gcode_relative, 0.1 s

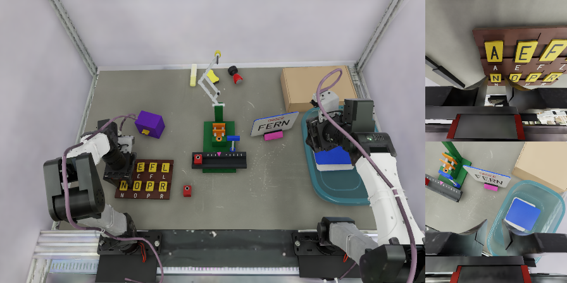R 272 -265 200, 64 31 -70, 44 -90 0, 39. L 201 356 21, 1 0 -100, -3 -100 0, 43. Camera -167 8 959, 49 4 -87, 1 -100 -4

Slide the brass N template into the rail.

T1 G91 G1 X0.0 Y0.0 Z0.0 A0.0 B0.0 C0.0 S39.9
T2 G91 G1 X0.0 Y0.0 Z0.0 A0.1 B-0.1 C0.2 S39.8
